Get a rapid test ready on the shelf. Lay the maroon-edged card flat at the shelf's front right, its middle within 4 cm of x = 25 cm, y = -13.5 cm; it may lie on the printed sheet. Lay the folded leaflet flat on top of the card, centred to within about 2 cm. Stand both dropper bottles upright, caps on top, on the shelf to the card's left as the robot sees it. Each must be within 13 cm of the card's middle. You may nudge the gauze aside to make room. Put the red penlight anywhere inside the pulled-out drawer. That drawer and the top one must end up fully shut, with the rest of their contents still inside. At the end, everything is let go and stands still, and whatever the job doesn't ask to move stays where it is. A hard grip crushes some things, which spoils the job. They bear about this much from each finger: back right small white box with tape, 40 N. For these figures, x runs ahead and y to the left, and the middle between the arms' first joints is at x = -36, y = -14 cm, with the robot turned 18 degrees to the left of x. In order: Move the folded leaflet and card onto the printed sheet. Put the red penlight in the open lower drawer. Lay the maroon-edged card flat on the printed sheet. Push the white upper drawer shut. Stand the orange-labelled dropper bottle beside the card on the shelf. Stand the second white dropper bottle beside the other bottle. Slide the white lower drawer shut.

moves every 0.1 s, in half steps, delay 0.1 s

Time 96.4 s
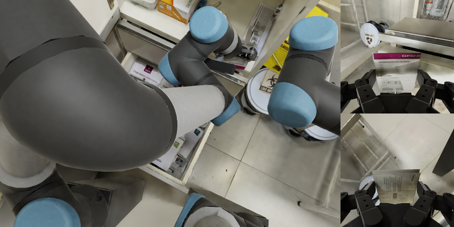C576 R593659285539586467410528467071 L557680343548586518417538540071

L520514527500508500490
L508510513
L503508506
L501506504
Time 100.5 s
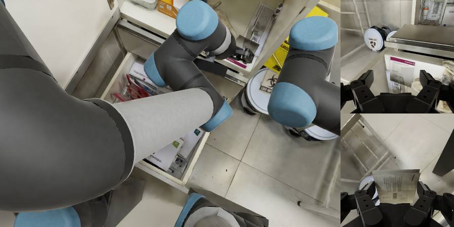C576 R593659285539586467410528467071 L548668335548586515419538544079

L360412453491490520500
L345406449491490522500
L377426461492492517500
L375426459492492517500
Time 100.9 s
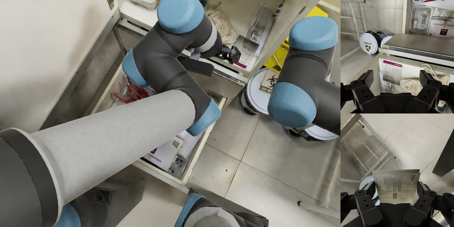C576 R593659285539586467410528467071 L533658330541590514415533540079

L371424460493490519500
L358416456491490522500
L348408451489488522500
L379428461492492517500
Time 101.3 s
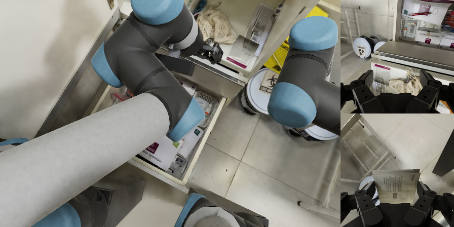C576 R593659285539586467410528467071 L518648325534593512411527536079

L377426459492492517500
L373422458492490517500
L358414454491490520500
L348406451491488522500
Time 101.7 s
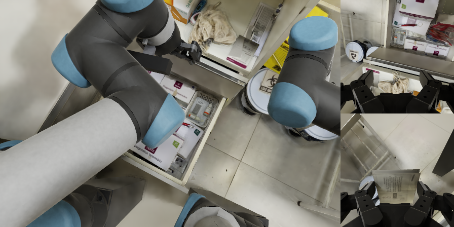C576 R593659285539586467410528467071 L502639320526596510408522532079

L381424462492492517500
L377422461492492517500
L375418459492492517500
L362408455491490520500
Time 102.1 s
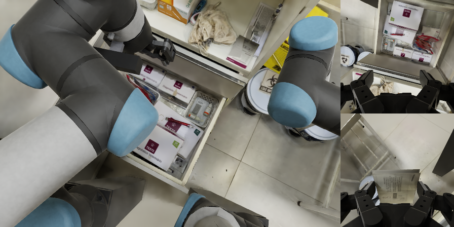C576 R593659285539586467410528467071 L486629314518598507405515527079

L350400453491488522500
L383422462492490517500
L379420461492490517500
L375416459492492517500
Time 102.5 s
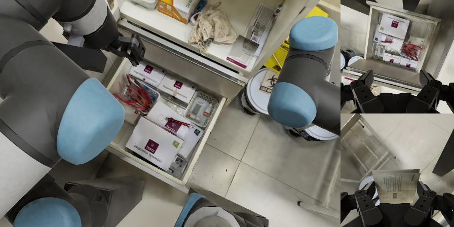C576 R593659285539586467410528467071 L470619309509600504403508523079

L362408455493490519500
L390426465494492515500
L422446475495494511500
L454468486499496506500
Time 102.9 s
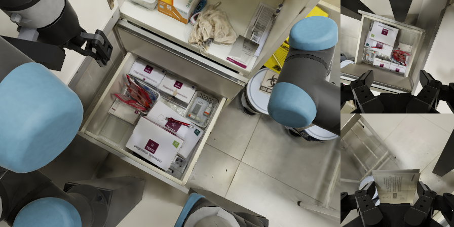C576 R593659285539586467410528467071 L456610304502600501402502519079

L477482495
L490488499
L494492501
L498494502
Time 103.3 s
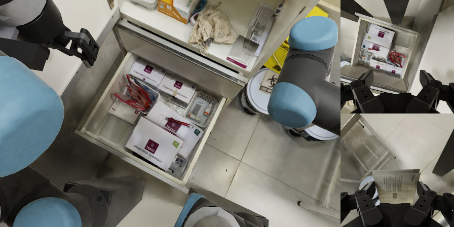C576 R593659285539586467410528467071 L451607302500600500402500518079

hold
hold
hold
hold
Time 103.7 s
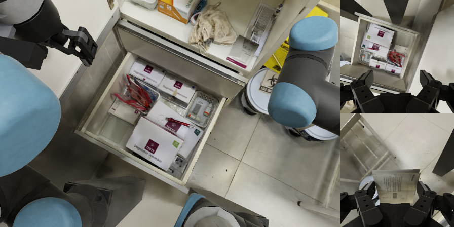C576 R593659286539586467410529467071 L451606303500600500402500518079

hold
R497502505502500498490
R488506516507504495490
R477512534513508490490
R459522552522512485490
R440530571531518479490
R419538586539522476490
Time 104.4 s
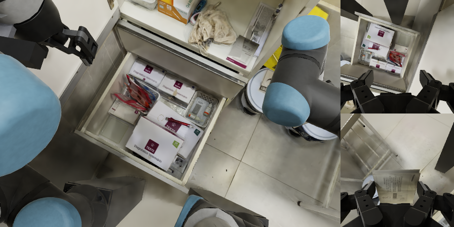C576 R590660289541586471410533471071 L451606303500600501402500518079

R401544597547528475490
R381550602555530478490
R367552602560532479490
R354552598564532483490
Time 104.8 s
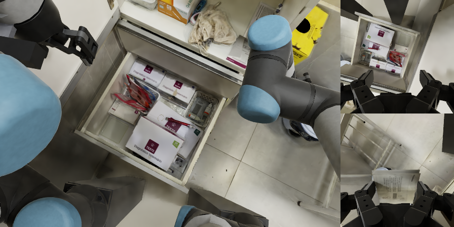C576 R579665300548586482412546488071 L451606303500600501402500518079

R349552588565532487490
R347550576561532491490
R354548563558530496490
R368542549550526499490
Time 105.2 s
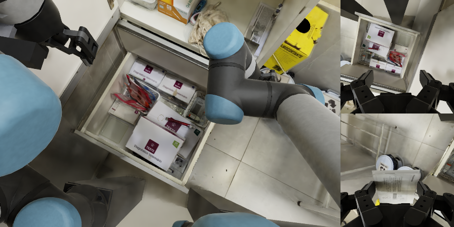C576 R562671311552585498415552513071 L451606303500600500402500518079

R388536538543520502490
R417526526533514501490
R446516518521510503490
R467510509512506502490
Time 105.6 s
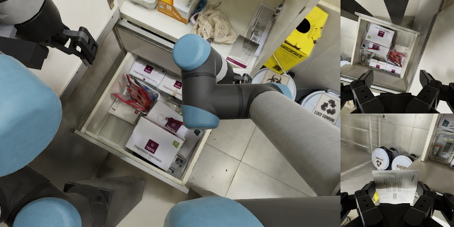C576 R548675316552585509417547530071 L451606303500600500402500518079

R482506505506502501490
R490504501
R496504501
hold
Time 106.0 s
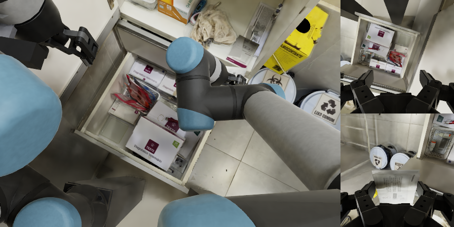C576 R545676317552585512418546533071 L451606303500600500402500518079

hold
hold
hold
hold
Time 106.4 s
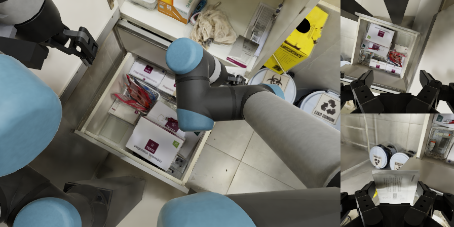C576 R545676317552585512418546534071 L451606303500600500402500518079

hold
R514502540504504501490
R553512628514508502490
R599522708525514505490
R592520691525512503490
R599522682525512503490
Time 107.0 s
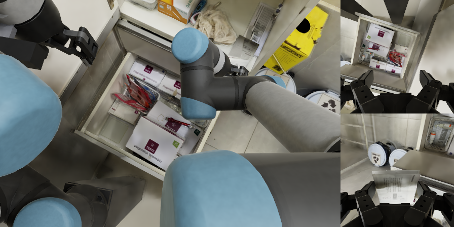C576 R549678329551585514418543538071 L451606303500600500402500518079

R572516623516508502490
R548510580510504501490
R529504546506502499490
R516500524
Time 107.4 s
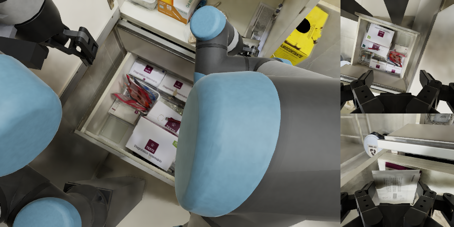C576 R558681345551584519419540544071 L451606303500600500402500518079

R508498513
R505496509
R505496505
R503496504
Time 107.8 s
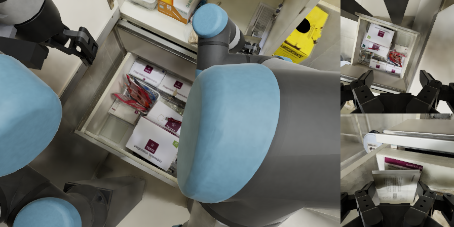C576 R560681347551583520419539544071 L451606303500600500402500518079

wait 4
R504506501
R507510503
R507512503
R505512503
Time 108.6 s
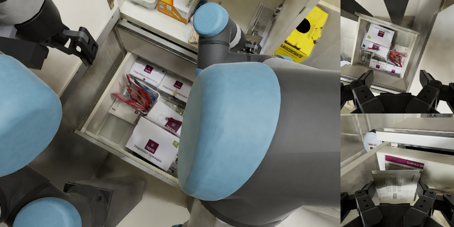C576 R560681348552583520420540544071 L451606303500600500402500518079

R502510502
R500508502
R500506502500500502514
R500504502500500502508
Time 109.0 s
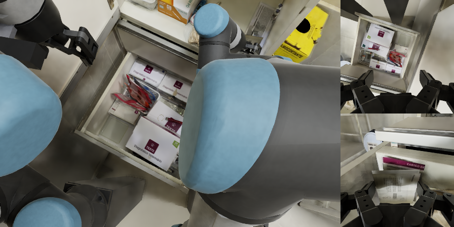C576 R561682348552583520420540544071 L451606303500600500402500518079

R500502500500500502508
R500500500500500500508
R498498498500500500507
R497494496
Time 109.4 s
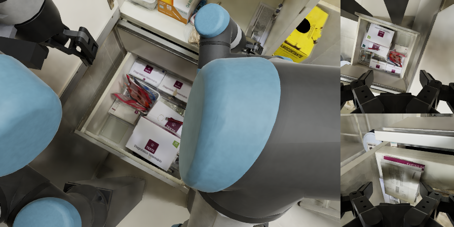C576 R561682348551583520420539545080 L451606303500600500402500518079

R471468470510498511500
R445442443519498521500
R425420416527496533460
R414406395534494538460
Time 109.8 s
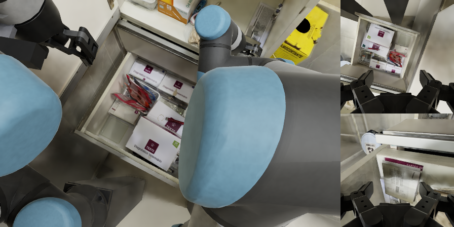C576 R558679346548585522418535545080 L451606303500600500402500518079

R409398384536494541460
R430420407529494532490
R429420403529496534460
R452444430520496523460
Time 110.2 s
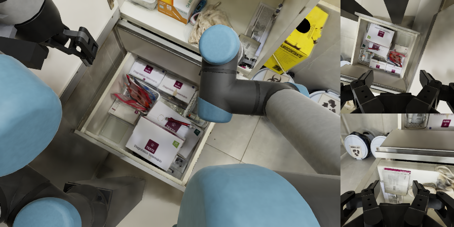C576 R548668334534587535413515547050 L451606303500600500402500518079

R467460450514498516472
R479476469507498509475
R489488481505500505480
R494494489502500502491
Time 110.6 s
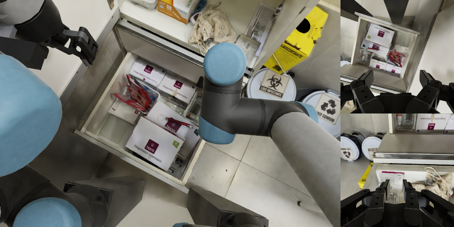C576 R544663327527587541411505546020 L451606303500600500402500518079

R497496494
R499498496
hold
hold
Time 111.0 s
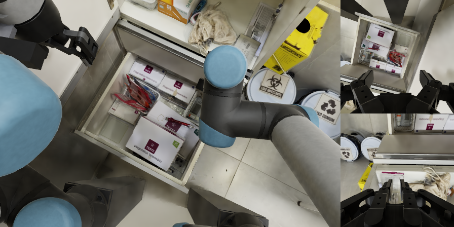C576 R543662326526587542411504546015 L451606303500600500402500518079

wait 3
R499510504
R498538512
R495578521500500502500
R492622525
R489662522503500504500
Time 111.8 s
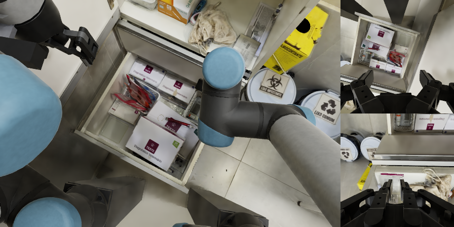C576 R543666327526587542412504546015 L451606303500600500402500518079

R486690512503500506500
R482702499503500506500
R482696484503498506500
R482672474
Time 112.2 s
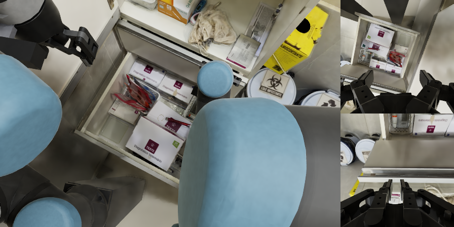C576 R542687330525587543412502547015 L451606303500600500402500518079

R484634472
R489590477
R492554485
R495530491
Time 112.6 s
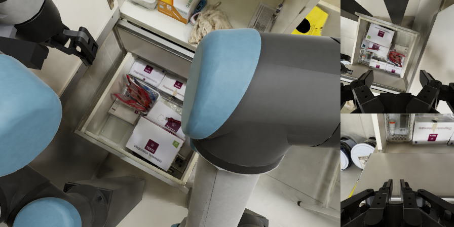C576 R540704327524586544411501546015 L451606303500600500402500518079

R497516494
R497510496
R497506496
R498506498
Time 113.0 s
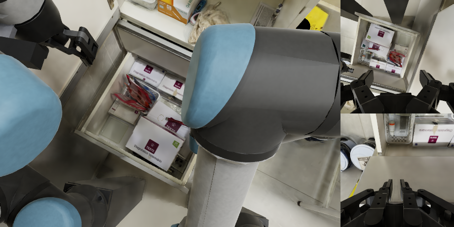C576 R540706327523587544411500546015 L451606303500600500402500518079

hold
hold
hold
hold
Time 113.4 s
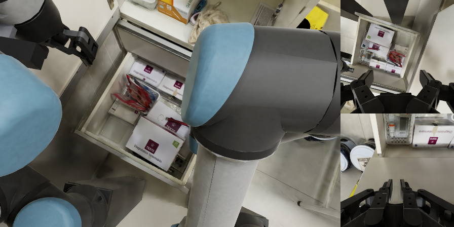C576 R539707326523587544411500546015 L451606303500600500402500518079

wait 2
R505498509
R508498517
R514498524
R514498528
R516498528
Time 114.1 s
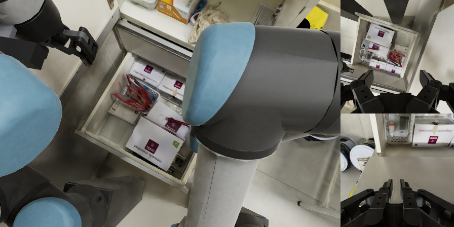C576 R540707328523587544411500546015 L451606303500600500402500518079

R516498526
R514500524
R513500522
R513500520
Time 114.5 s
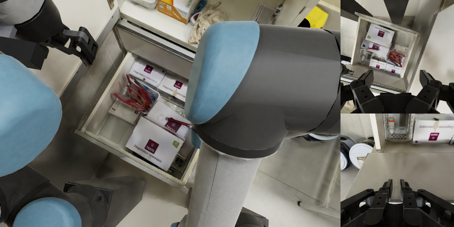C576 R541707331523587544411500546015 L451606303500600500402500518079

R511500519
R510500515
R511496519
R513492520
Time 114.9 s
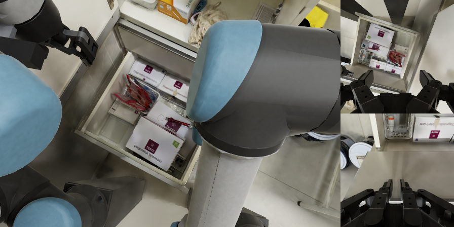C576 R542707333523587544411500546015 L451606303500600500402500518079

R513490522
R513486522
R513486520
R513484518
